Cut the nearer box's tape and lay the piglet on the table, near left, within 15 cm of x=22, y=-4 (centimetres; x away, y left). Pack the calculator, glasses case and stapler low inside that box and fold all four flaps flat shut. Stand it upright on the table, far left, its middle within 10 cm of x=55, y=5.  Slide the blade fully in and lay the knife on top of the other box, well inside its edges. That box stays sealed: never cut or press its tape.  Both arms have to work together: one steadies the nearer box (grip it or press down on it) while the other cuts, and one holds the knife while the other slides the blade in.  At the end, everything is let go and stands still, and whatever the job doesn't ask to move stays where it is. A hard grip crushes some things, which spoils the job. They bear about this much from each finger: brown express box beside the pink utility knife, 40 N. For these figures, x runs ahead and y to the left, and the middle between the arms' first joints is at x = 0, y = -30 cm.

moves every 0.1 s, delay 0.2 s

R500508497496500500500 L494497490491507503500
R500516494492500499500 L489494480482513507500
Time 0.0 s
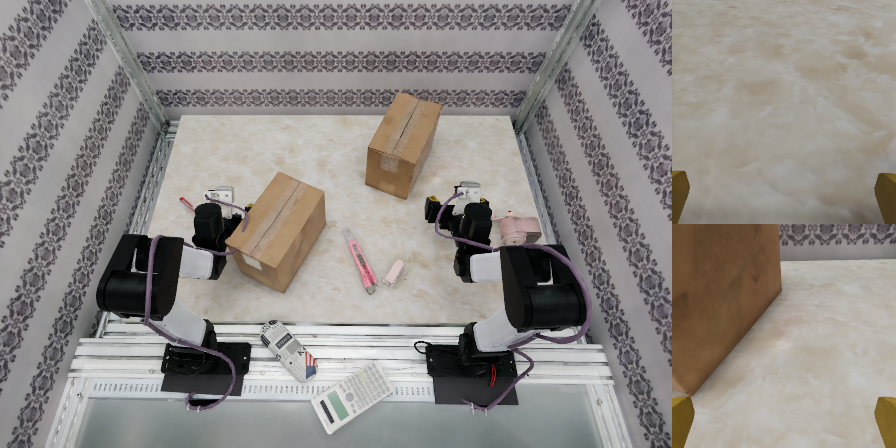C560 R574713395500533594600501499093 L429722393500543590600501500093

R487507489486495497500 L493486475478522514486
R474495486482490495500 L501480477479529519486
R452480488482481493495 L511488474476535521482
R437475491483475491495 L513497468473536522489
R430488485479472490494 L512496465474537522483
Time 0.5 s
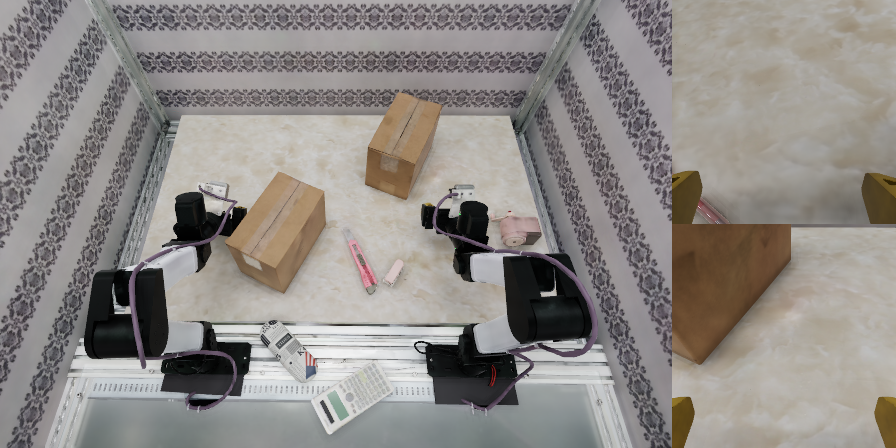C560 R570715392496545589600500504092 L426716388507558581598513482077

R429500478475471488500 L512490465476538520488
R432501473475471487494 L511485464478540517482
R433500472475471487500 L511483464479542515488
R436503466475472486495 L511485462479544510481
R438504461476472485500 L511489459478545507487
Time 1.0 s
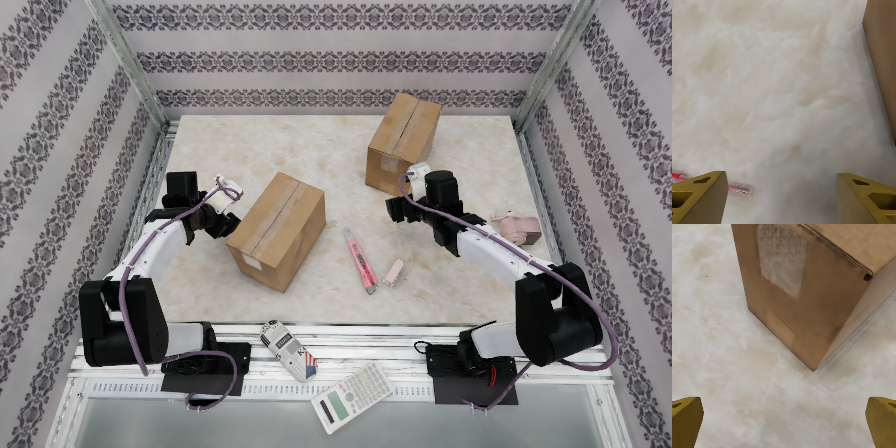C560 R538704390471564571590493543082 L429710379519581555571528435047

R441502455477472485495 L510488456478546502480
R443501452477471485500 L510484455479546497487
R444498452479472485495 L509481459481545494481
R444496453480472486500 L508479461482544492487
R449506458483475488500 L507491467484538492484
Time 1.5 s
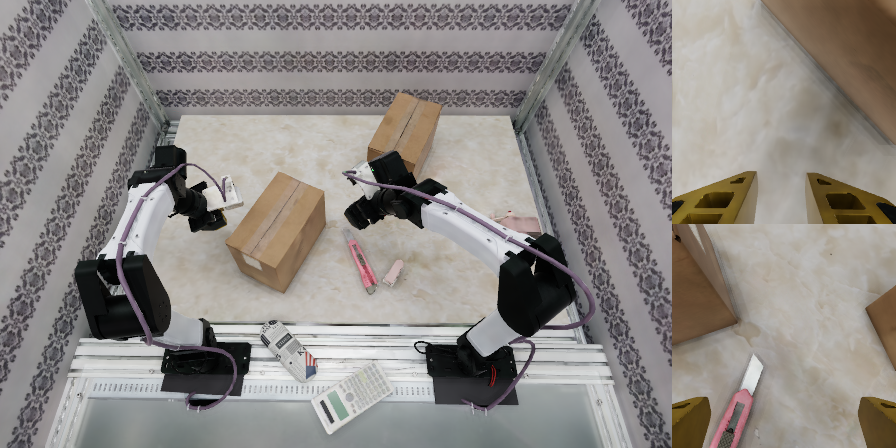C560 R512701380462581545570494571075 L429705373530591527531518407019

R456517464486478489500 L506503472485532492491
R466521478489485491500 L517507472488518493500
R469517493493490494500 L527503474491507493500
R480507502496488497500 L536497465493501494500
R489501503497483499500 L541494456494500494500
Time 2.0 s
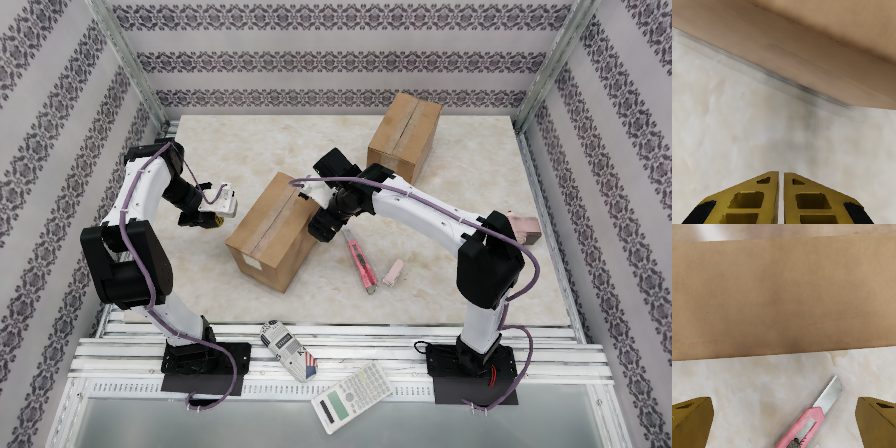C560 R489704370463590521548499588073 L430706367538593502495504400000

R496500501497480499500 L538490459497497495500
R498501502497479498500 L534489465498493496500
R500502504497480498500 L533492470497485495500
R500502503496480499500 L535494472495478495500
R499502501496479500500 L532494477495477495500
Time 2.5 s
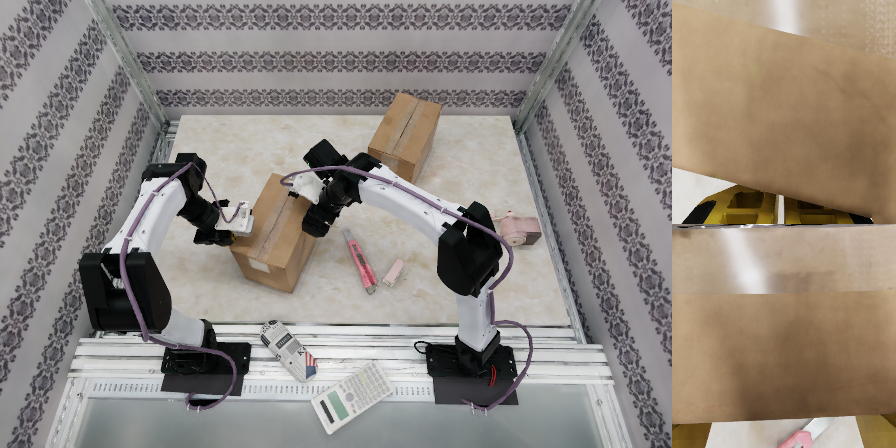C560 R486704374462591515531497595073 L442706354538592501495503400000

R498502500496479501500 L528494482496478495500
R497502498495479501500 L524495486497480495500
R496502496495478501500 L522497486497481495500
R497502496494479501500 L516496486497490496500
R498503495494479500500 L510497486497497497500
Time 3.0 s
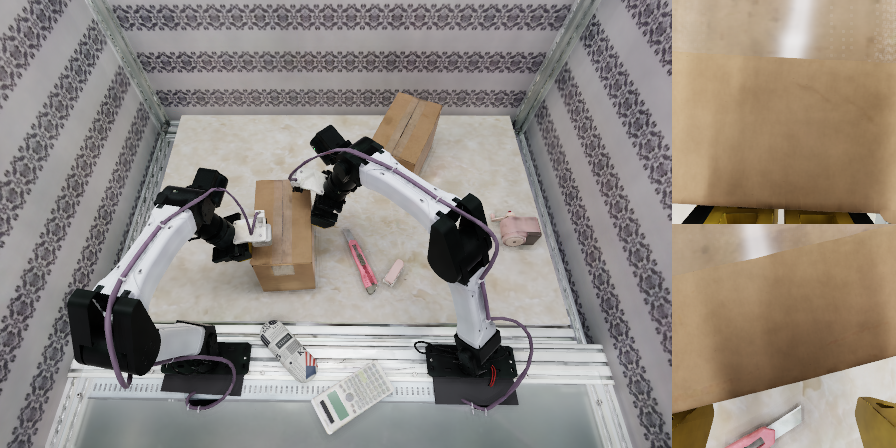C560 R488704379461591509514496599073 L451706347538592506514501401000

R499503494493479500500 L494491484495500497500
R500504494493479499500 L480484478494500497500
R501504497493481499500 L484461487495499497514
R502504499494483499500 L493438497497499497507
R504505495493488499500 L510439527500501496517
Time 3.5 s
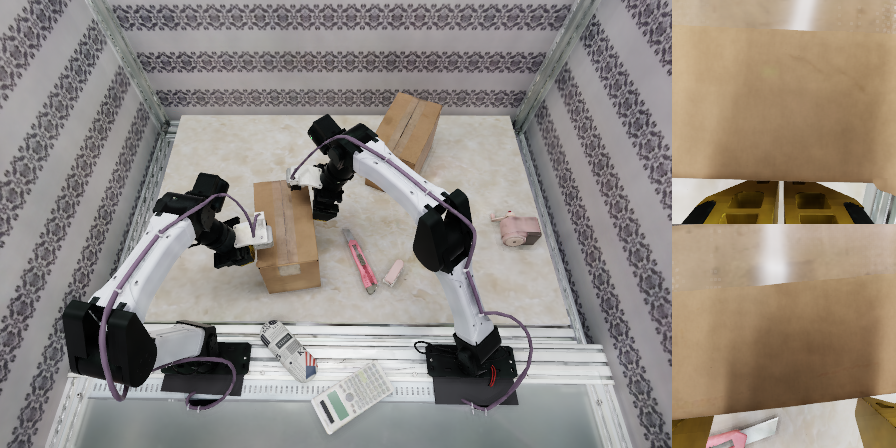C560 R485704383458591500491495599073 L450704345538592507521499402001

R505506490493492499500 L516460545497501496511
R516498493493498499500 L519482551492501497524
R524490501495502500500 L520488552491501498517
R536492491494518497500 L521481554494501497525
R544494476493532495500 L521479556495500497517
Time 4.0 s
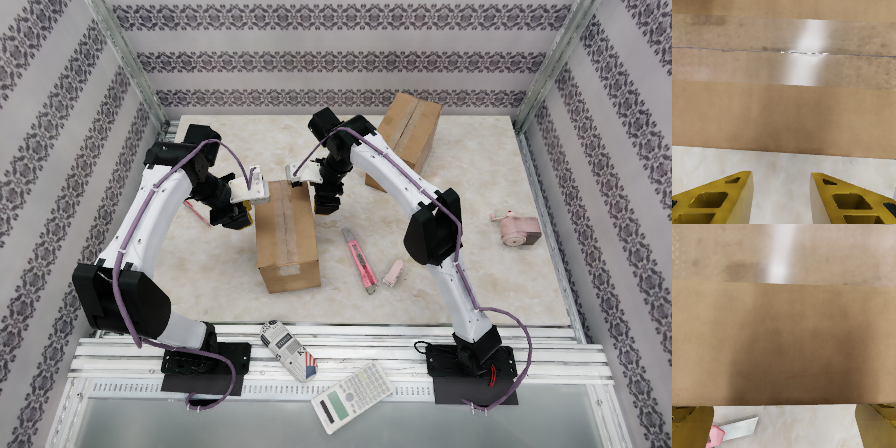C560 R485704386458591497482495598073 L451688366539591512521503402031

R542497463493543493500 L515485533495500497508
R530492470498548494500 L510493508493500498500
R518499482501551495494 L506496486492500498500
R515512487500553494494 L505494484493500498500
R516519490500554495495 L505496487494500498500
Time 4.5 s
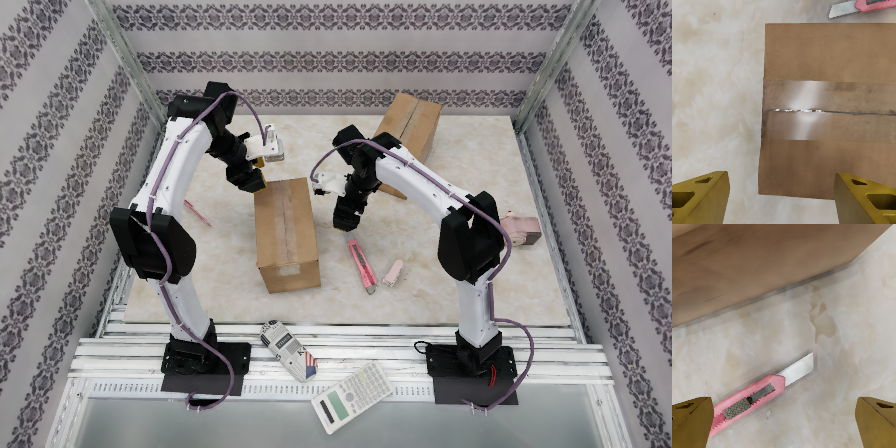C560 R502707376468595501522506597072 L456684387539591513520506402051

R517519491502555497500 L505495488494499498500
R516514492505554500500 L505495488494499498500
R514510493508553502500 L505495488494500498500
R513518490507543500500 L505495489495500498500
R515529486505533498500 L505495489495500498500
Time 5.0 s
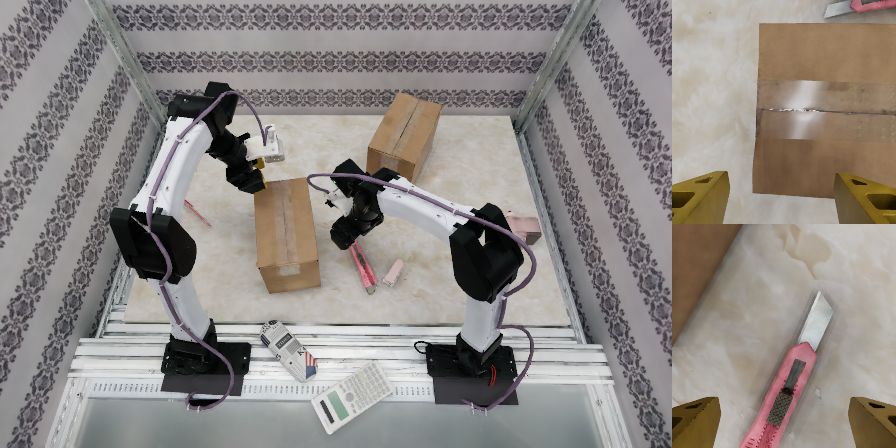C560 R509720367483597515579504562066 L456684386539591512521504402051

R511521491504522498500 L505496489495500498500
R508507498504513499500 L505496489495500498500
R501493506505508501500 L505495489495500498500
R501492505505505500500 L505495489495500498500
R503493502503503499500 L504496489495500498500
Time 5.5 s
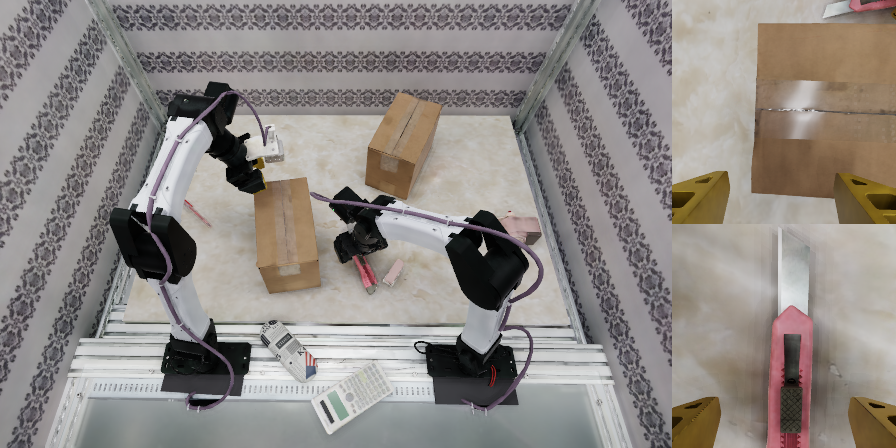C560 R512729363490597520592501539066 L456684386539591512521504402051

R504493501503502499500 L504495489495500498500
R504493500503502499500 L504496489495500498500
R504493500502502499500 L505495489495500498500
R504494500502501499500 L504495489495500498500
R505494500 L504495489495500498500
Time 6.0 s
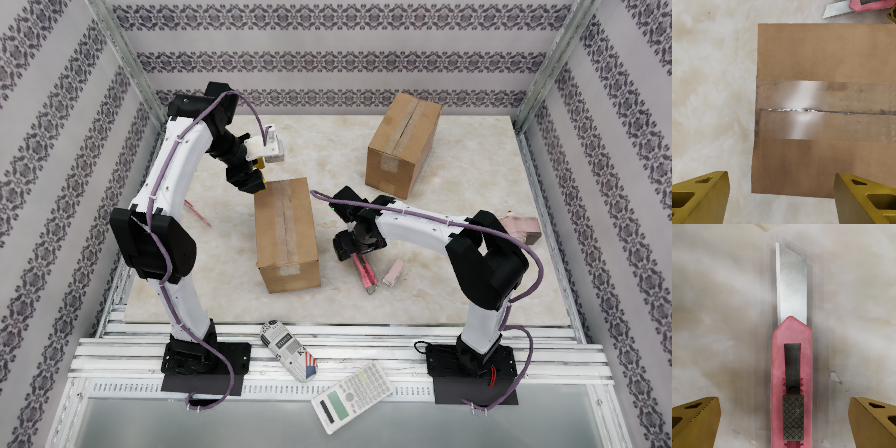C560 R512729364490597521593502538066 L457684386539591512520504402051

R504494500 L504495489495500498500
R505494499 L504496489495500498500
R505494499 L505495489495500498500
R505494499 L505496491495500498500
R505494499 L505496492496500497500
R505494499 L504497492496500497500
R505494499 L504498492496500498500
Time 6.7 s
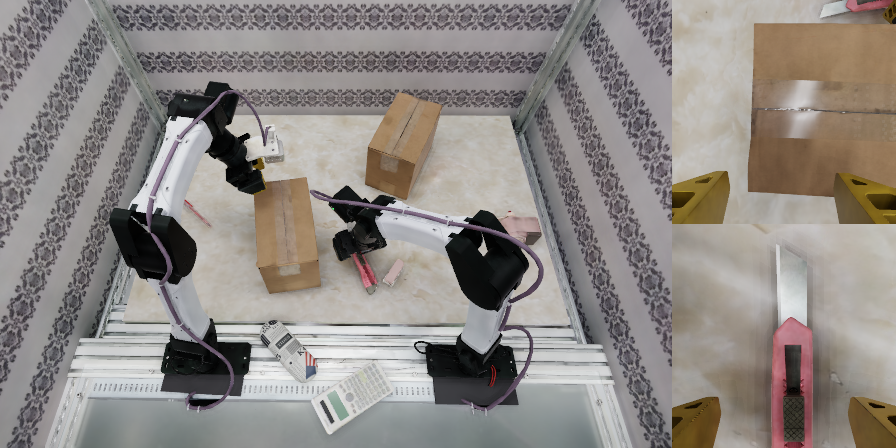C560 R512729364489597521593502538066 L457683385539591511520504402051

R505495499 L504498492496500498500
R504498498 L504498492496500498500
R504501497 L504498492496500498500
R504502496 L504498492496500498500
R503502496 L504498492496500498500
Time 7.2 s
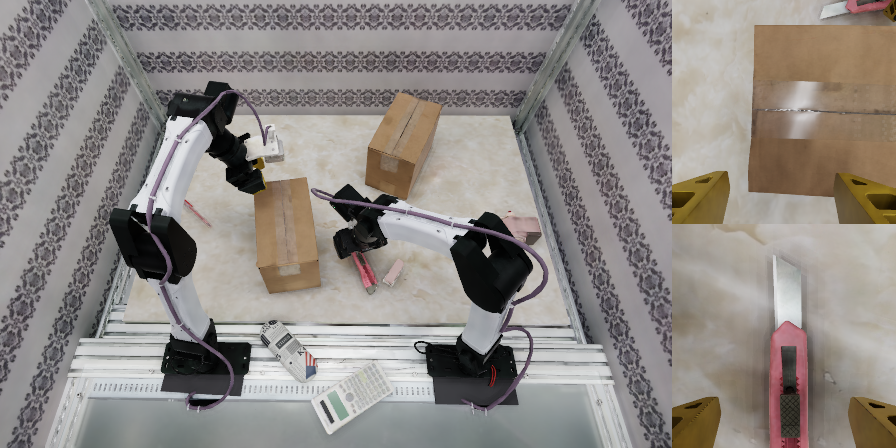C560 R512726365489596524593501537066 L457683385539591512520504402051

R503502496 L504498493496499498500
R503502496 L503498495497500498500
R503502496 L502498497
R503502496
R503502496
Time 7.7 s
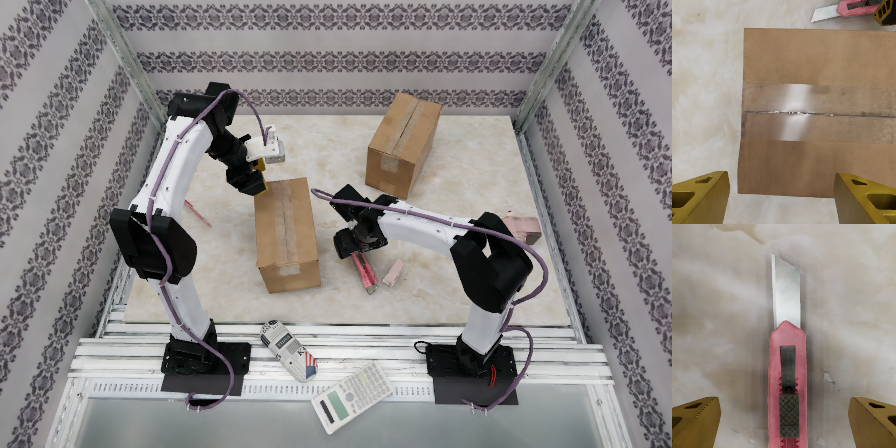C560 R512727365489596524593501537066 L457683384540591509520501402051

R502502497
R502501497
R501501498
R501501498
L500502501
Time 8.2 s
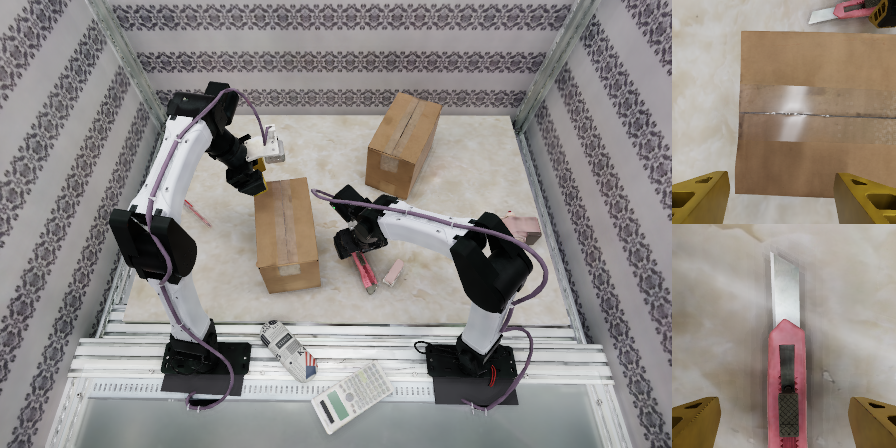C560 R512727364490597524593501537066 L458682383541591508520500402051

L499502501
hold
hold
hold
hold
hold
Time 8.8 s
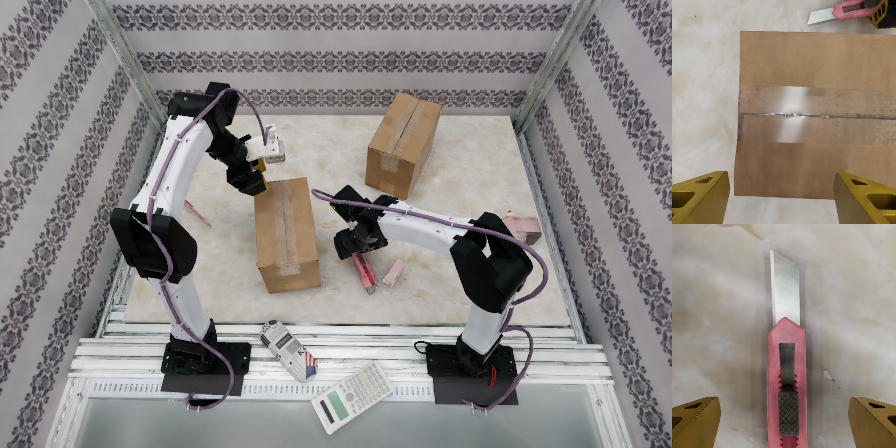C560 R512727364490597524593501537066 L458683383541591508520499402051

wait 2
R501503499
R502505497
R502507496
R501506497
R499504499
R497503501503500502500
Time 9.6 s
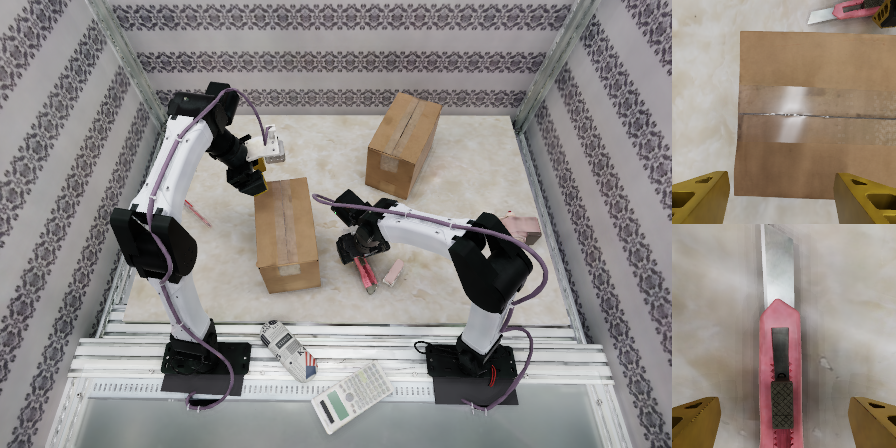C560 R515730361493598521593499537066 L458683383541591508520499402051

R495502503504499503500
R495503503504499503500
R496503503503499504500
R495503503503499504500
R494502504503499504500
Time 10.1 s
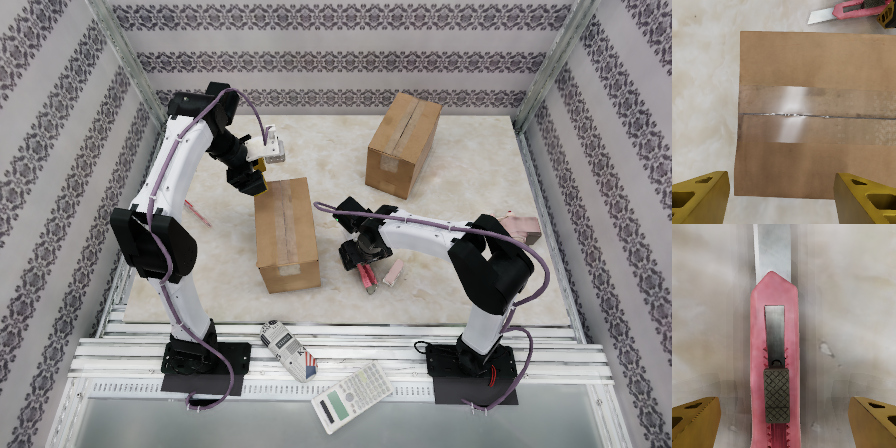C560 R517733359494598520593498538066 L458683383541591508520499402051

R493503505503499504500
R492504506503499504500
R492505506503499504500
R492507506503499503500
R492508506502499503500
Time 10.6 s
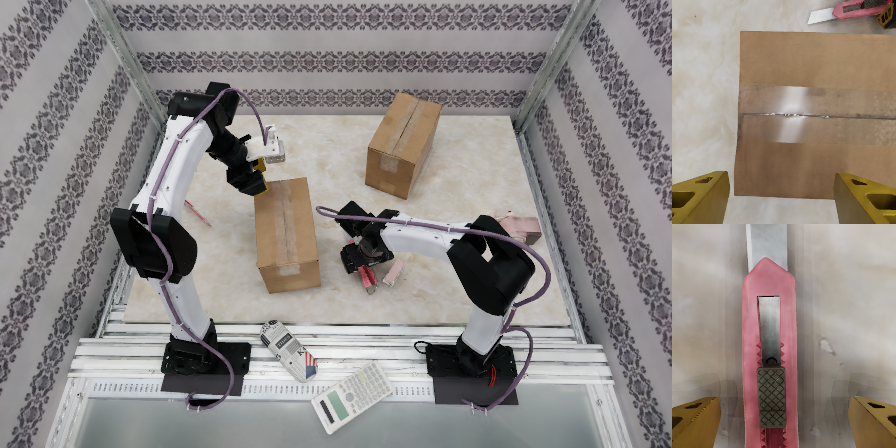C560 R517735358493598521593498538066 L458683383541591508520499402051

R492510506502499503500
R493512505
R495515504
R495516504
R494517504
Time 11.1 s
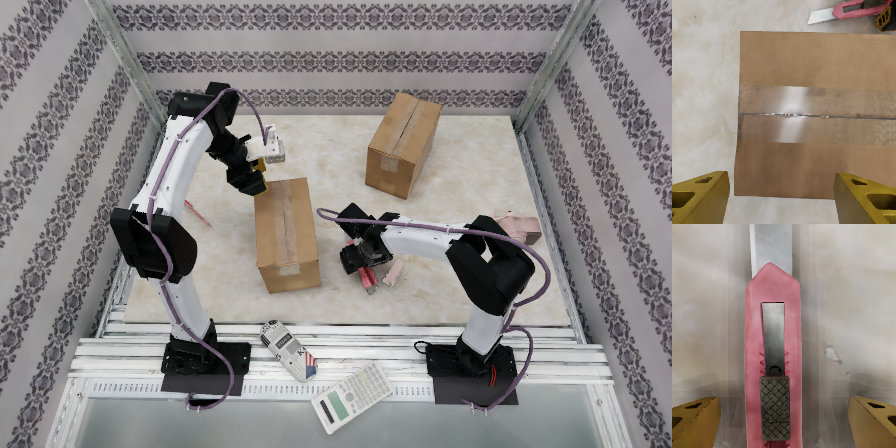C560 R517736358491597523593499538066 L458683383541591508520499402051

R494518504
R495517504
R500500500500500500500
R500500500
hold
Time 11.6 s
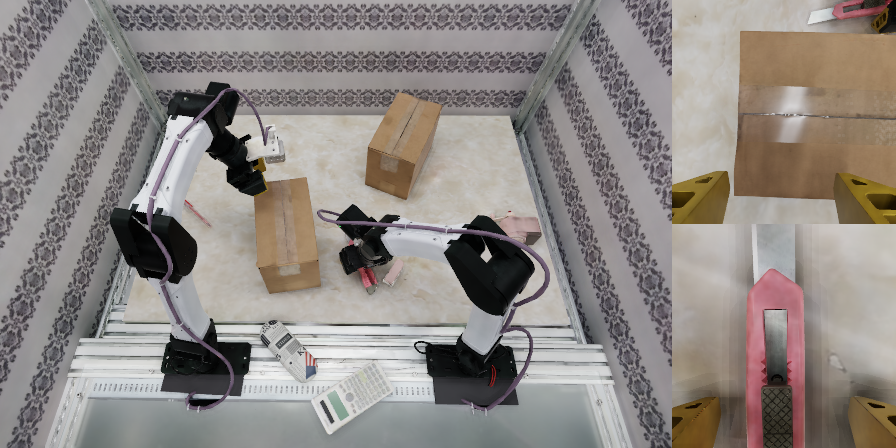C560 R516737359490596524592500538066 L458683383541591508520499402051

hold
R499500500500500500460
R500501500500500500460
R496499507500500500460
R493497515499500500471
R487497526500501500472
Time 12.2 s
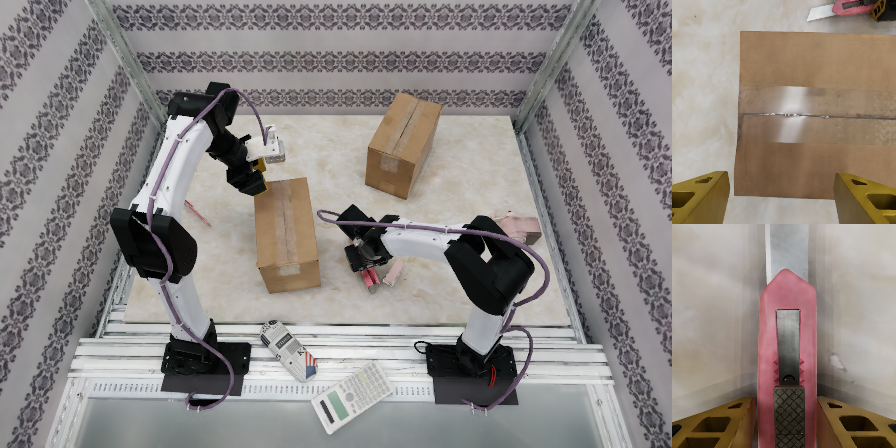C560 R516737359490597524592500538029 L458683383541591508520499402051

R482499535500501500472
R482504538
R485507537498501498490
R485507537
R483506538499500499490
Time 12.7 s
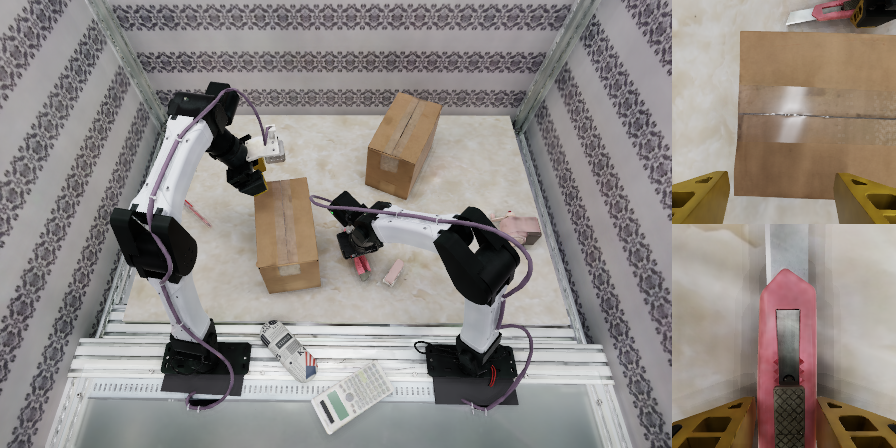C560 R510735368490596526593500536029 L458683383541591508520499402051

R489507527
R494507516
R500509506498499499528
R502510504497499498528
R500495506500499499524
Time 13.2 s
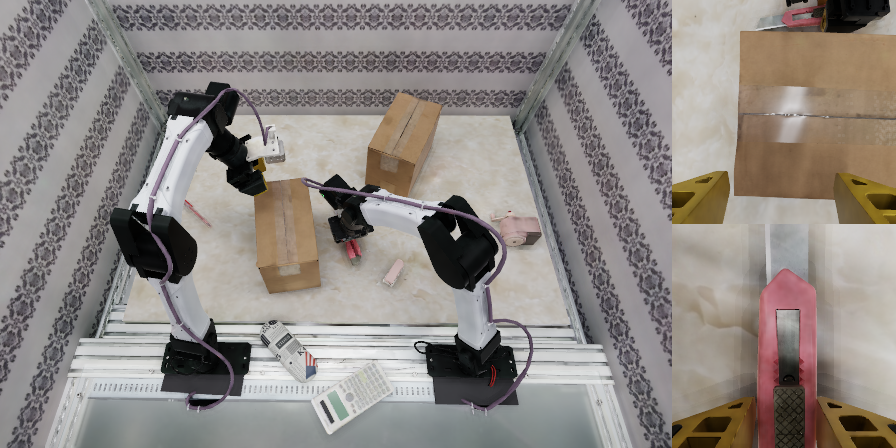C560 R506734377491596526594500534032 L458683383541591508520499402051

R498480509502500501500
R497472503511500505500
R496466496519501509500
R505473476521500509506
R505483464519498509506
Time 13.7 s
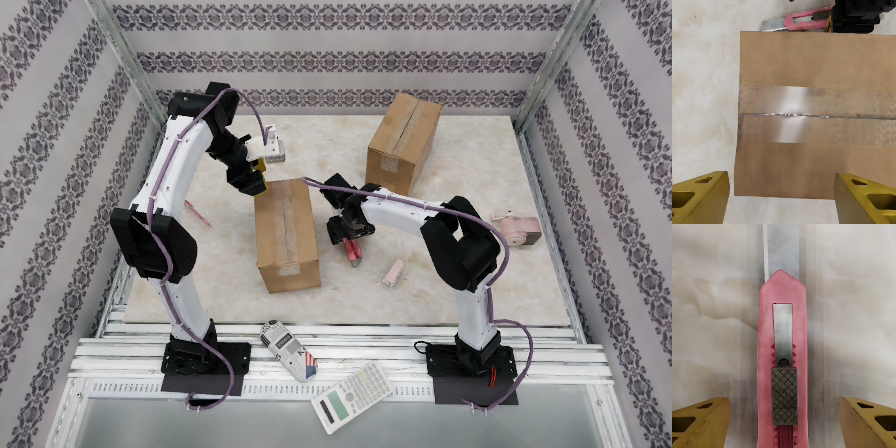C560 R507732376491596527594499534056 L458683383541591508520499402051

R500491479514499507500
R495493499510501507500
R489491515508502507500
R491493515507502506500
R493495512505502504500
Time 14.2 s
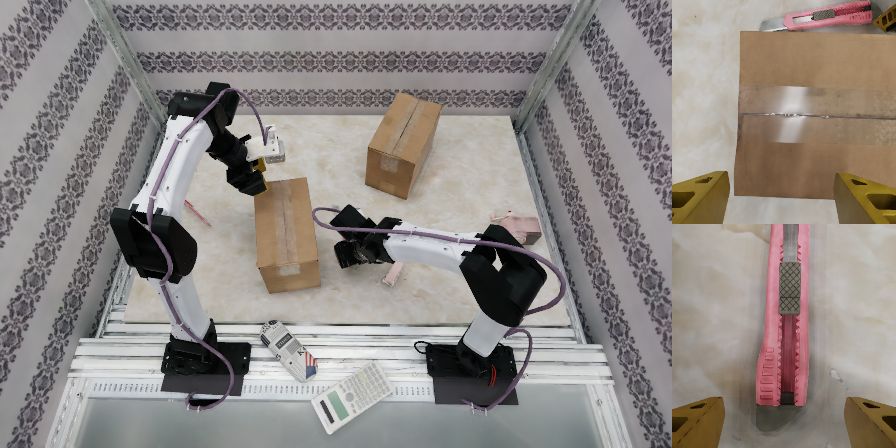C560 R511728362486591540593498537061 L458683383541591508520499402051

R494495511504502504500
R495495510504501504500
R495496510504501503500
R495496510504501503500
R495496510504501503500
R495496510503501504500
R495496509503501504500
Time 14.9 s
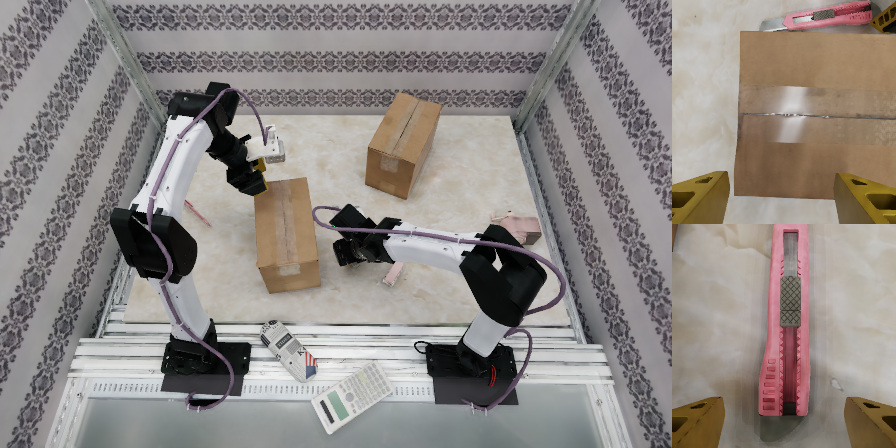C560 R511727363486590542593498536061 L458683383541591508520499402051

R494496509503501504500
R494496509503501504500
R494496509503501504500
R494496509503501504500
R494496509503501503500
R494496509503501504500
R494496508503500503500
R495497507503500503500
R496497507503500503500
R496497506502500502500
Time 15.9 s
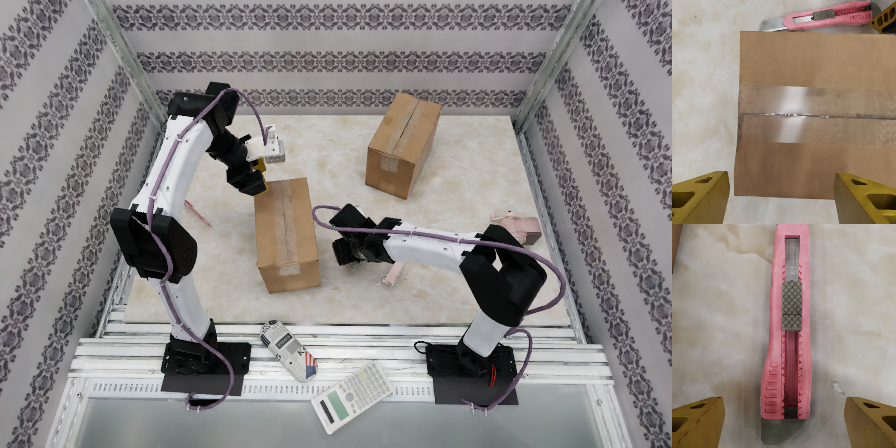C560 R510727364485589543593499536061 L458683383541591508520499402051

R497498506
R497497506
R497497506
R498500505502501502505
R498503505502501502505
R499506504
R500507504
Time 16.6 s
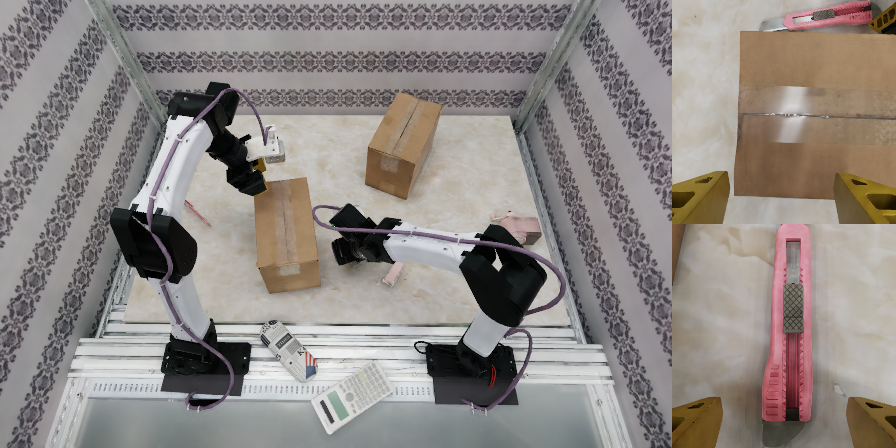C560 R510727364484589543593499536066 L458683383541591508520499402051

R500508504502502502500
R499508504502502502500
R499508504502502502500
R499509505502502502500
R500510505502502501500
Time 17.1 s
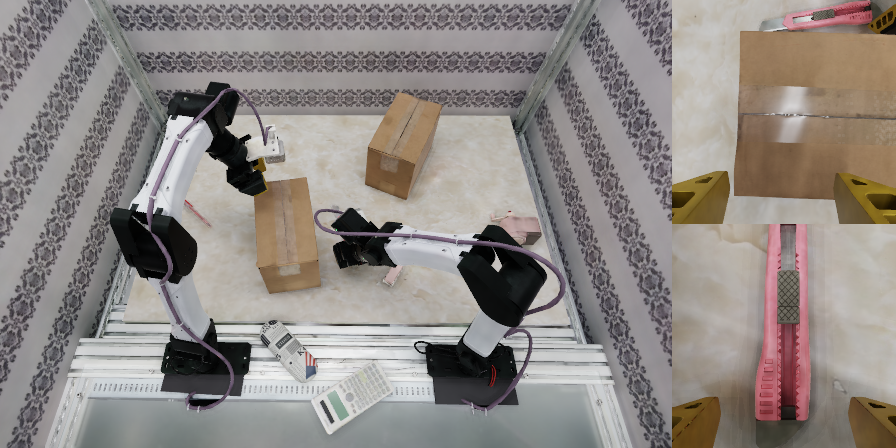C560 R511730363484589543594499535066 L458683383541591508520499402051

R500511505
R499512505
R499513505
R498515505
R499517505
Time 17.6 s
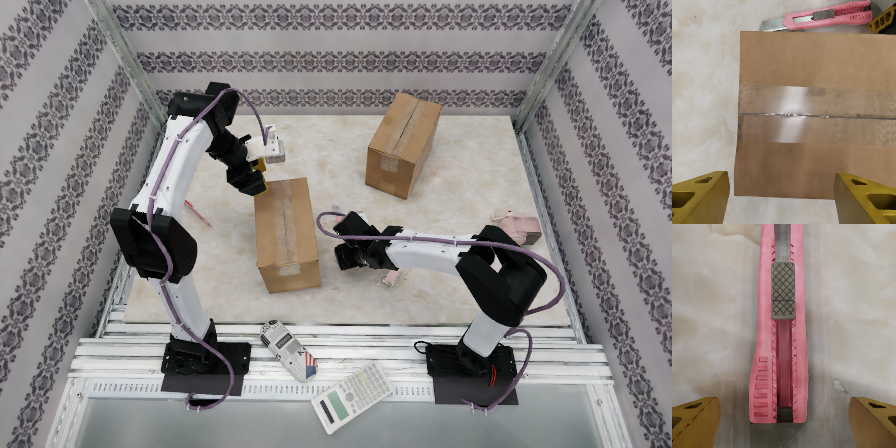C560 R512732363484588544594500534066 L458683383541591508520499402051

R499519505
R499518505
R499518505
R499518505
R499518505
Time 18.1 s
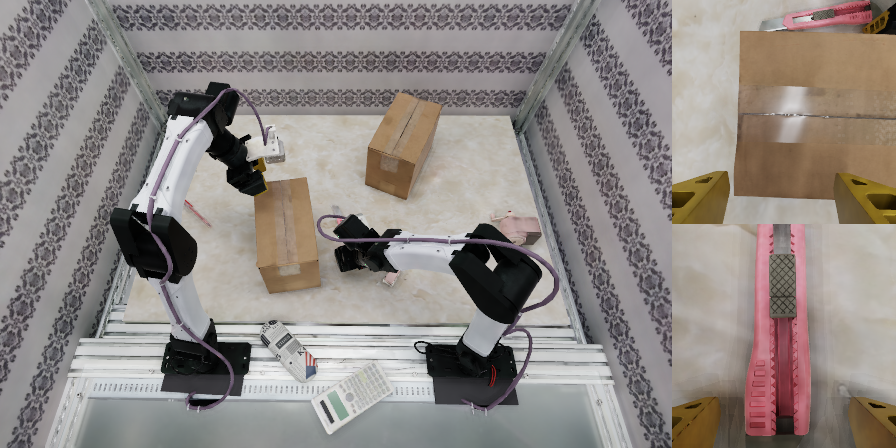C560 R512735363484588544594500534066 L458683383541591508520499402051

R499518505
R500500500500500500500
R500500500500500500500
hold
hold
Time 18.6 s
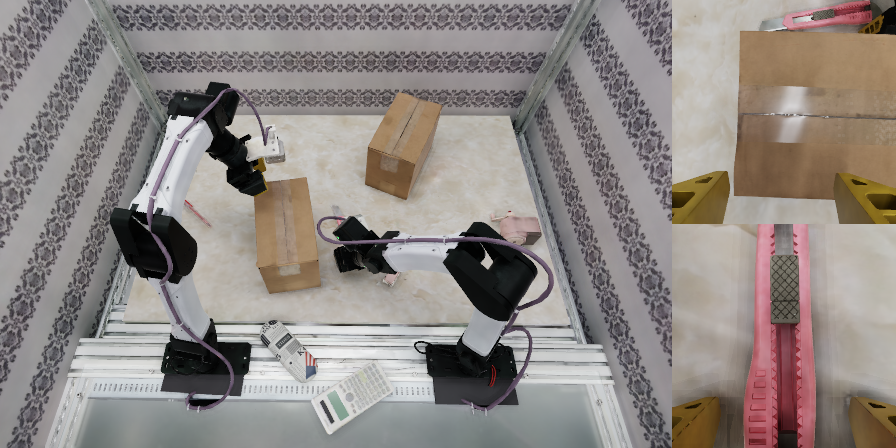C560 R511737364483587546594500534066 L458683383541591508520499402051

R505503496498500498460
R508505493496500496460
R511483491495500495460 L501499503502500500500
R513460489494500493466 L501499506503500500500
R507436492495501497467 L501512503504501500500
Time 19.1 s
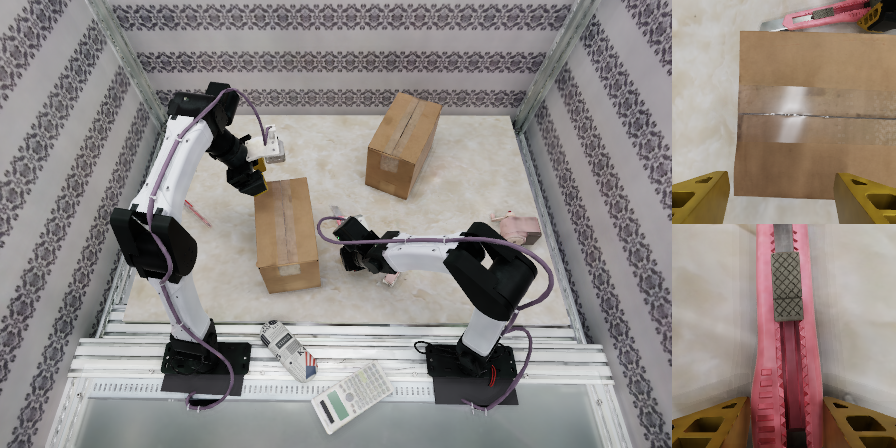C560 R512737363484588545594500534034 L458683383541591508520499402051

R496421498497503503467 L501525500505502499500
R486419498496507511490 L500531496504502500500
R480424494493511517490 L501521498507502499500
R470434490489514525490 L501510502509501498500
R462440487488517532490 L501514501506500499500
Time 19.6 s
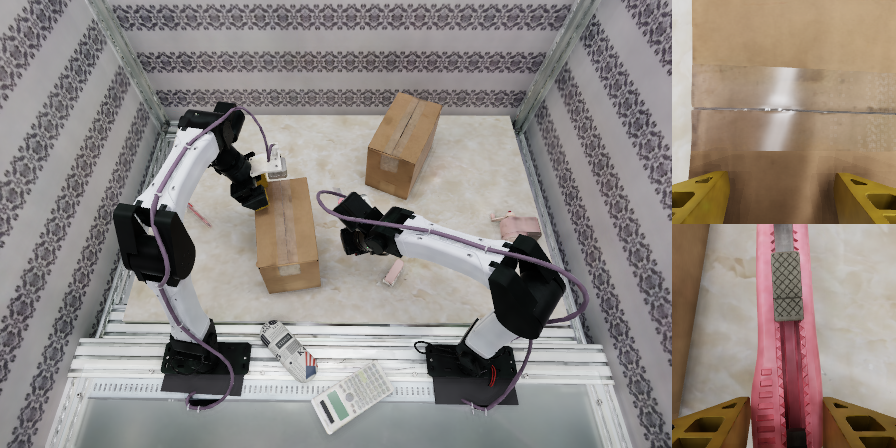C560 R511711363483588545596504529034 L457695380540591502519494402051

R457448485487518536490 L501513501502500500500
R455451485486518538490 L501512499
R454452485485517539490 L501513498497500501500
R451448486485517540490 L501513498497500501500
R448443485484515541490 L501513498497500501500
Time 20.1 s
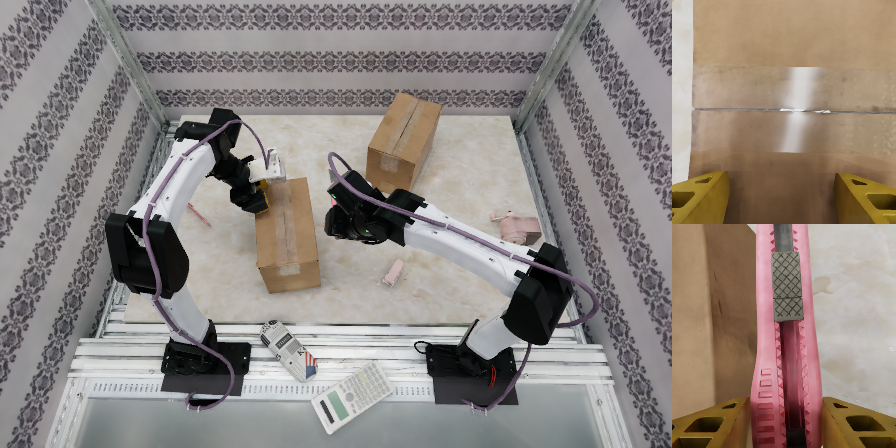C560 R500693360463584540592538505034 L457695380542590510519502402051

R446438485483514542490 L501513498497500501500
R446435484482513543490 L501513498497500501500
R447434483481512543490 L501513498496500501500
R447431481480510543490 L501513498496500501500
R447427482480508544490 L500513498496500501500
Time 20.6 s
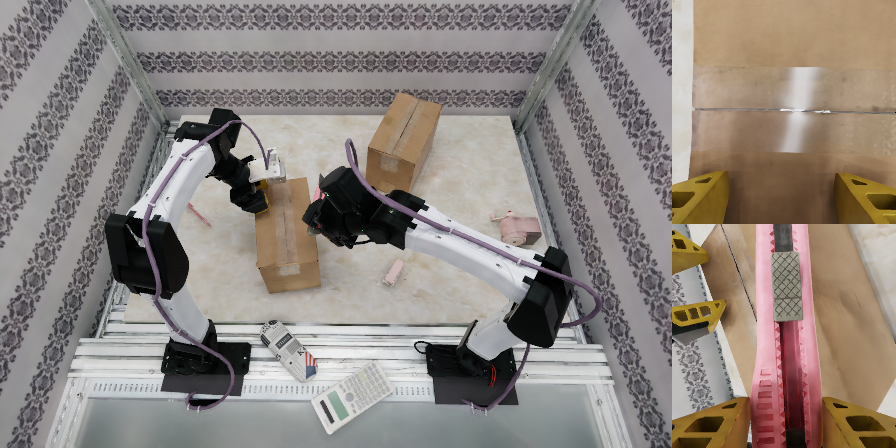C560 R486681353441573534569567474034 L457695380542590510519502402051

R453441481483505539490 L501513498496500501500
R458456481486503533490 L501513498497500501500
R470468486492500524490 L501513498496500501500
R481476491496499517490 L501513498496500501500
R487478496499498513490 L500513498496500501500
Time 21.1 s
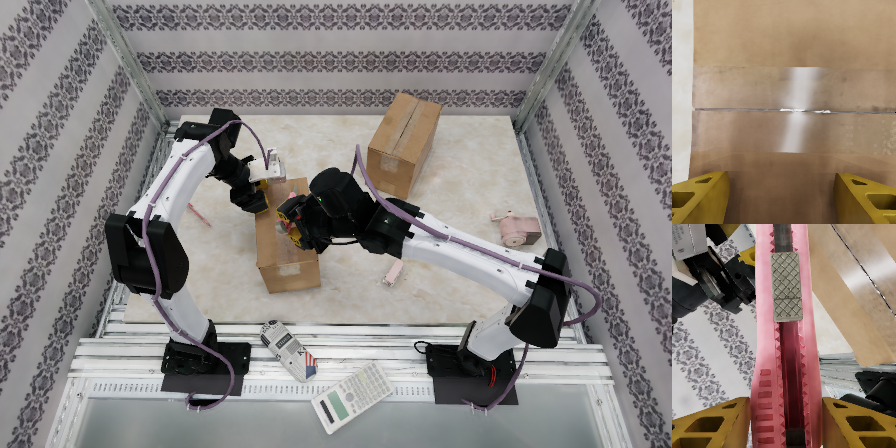C560 R471669346421555528536578449034 L457695380542590510519502402051

R490478497501497511490 L501513498496500501500
R491479497502496510490 L501513498496500501500
R491480496502496509490 L501513498496500501500
R492480496502496508490 L501513498496500501500
R492480496503496508490 L501513498496500501500
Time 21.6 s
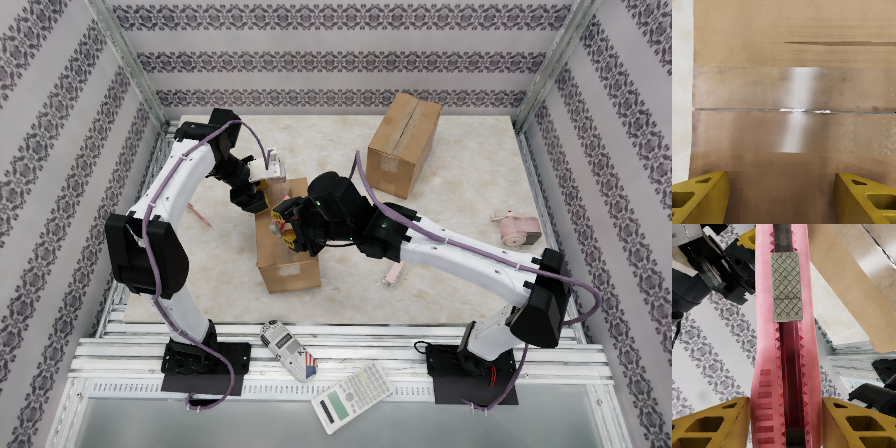C560 R470668346420552528532578446034 L457695380542590510519502402051

R492480496503496508490 L501513498496500501500
R489481495502496508490 L501513498496500501500
R486482494501496508490 L501513498496500501500
R484483493501497508490 L500513498496500501500
R482484493501497507490 L501513498496500501500
R481484495501497507490 L501513498496500501500
R480485497500498507490 L501513498496500501500
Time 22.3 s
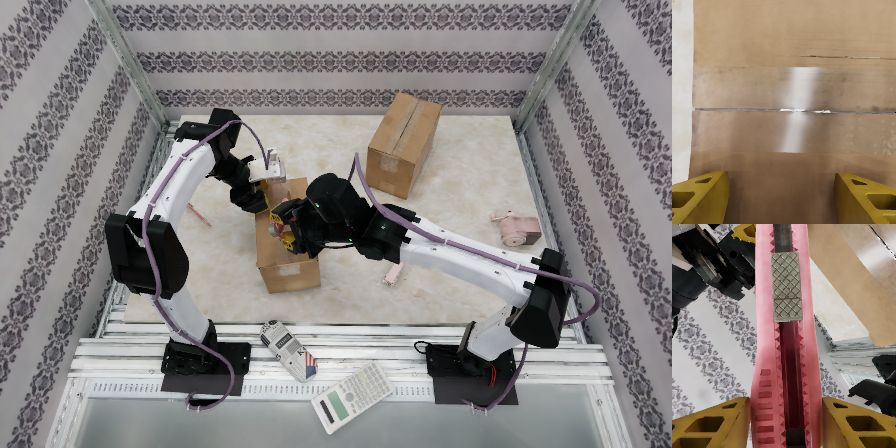C560 R469668344419552527531577445034 L457695380542590510519502402051

R479486499500499507490 L500513498496500501500
R477487499500499506490 L500513498496500501500
R479487501501499506490 L501513498496500501500
R481489502502499506490 L501513498496500501500
R484492503503499506490 L501513498496500501500
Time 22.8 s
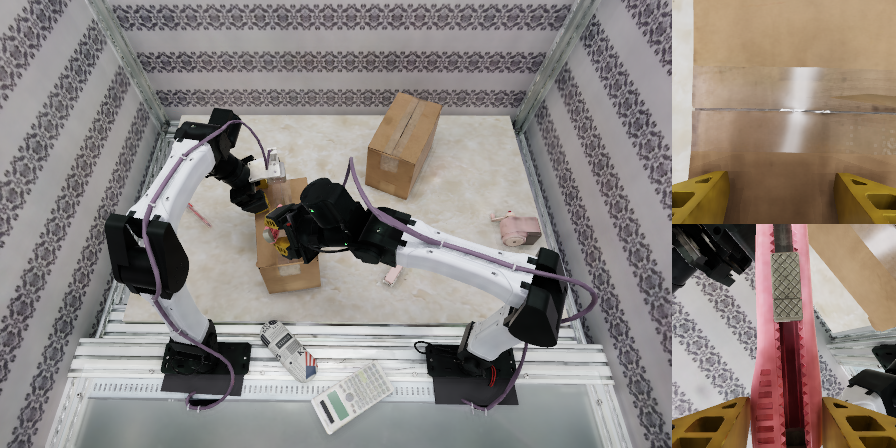C560 R466668341419553524531575442034 L457695380542590510519502402051

R484494502503499506490 L501513498496500501500
R484497502503499505490 L501513498496500501500
R484501501503499505490 L501513498496500501500
R485506501503499504490 L500513498496500501500
R486508501502499504490 L501513498496500501500
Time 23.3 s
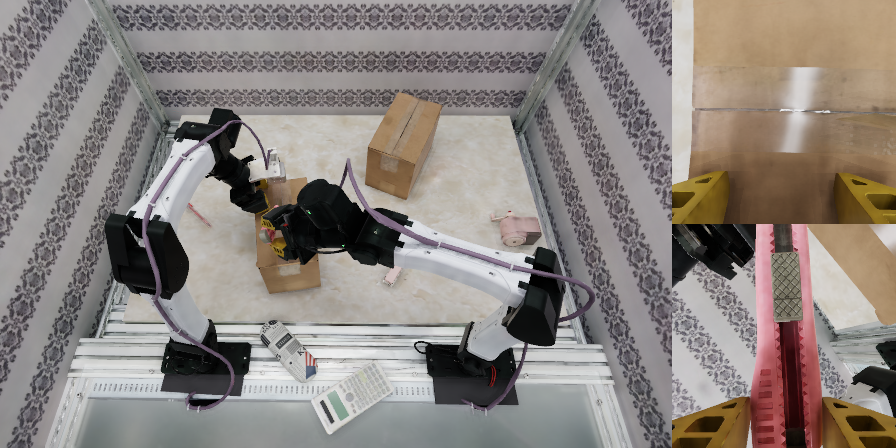C560 R465668341418551525530576442034 L457695380542590510519502402051

R486507502502499504490 L501513498496500501500
R485505502502499505490 L500513498496500501500
R485505501503499505490 L501513498496500501500
R485506500503499504490 L501513498496500501500
R485506501503499504490 L500513498496500501500
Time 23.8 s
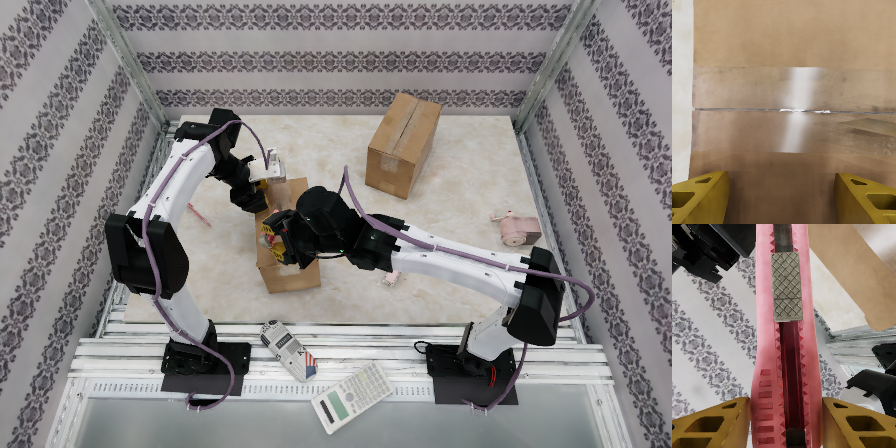C560 R465672340418552525530576442034 L457695380542590510519502402051

R486507501502499504490 L500513498496500501500
R486509500502499504490 L501513498496500501500
R486511500501499503490 L501513498496500501500
R487513499 L500513498496500501500
R488516498 L501513498496500501500
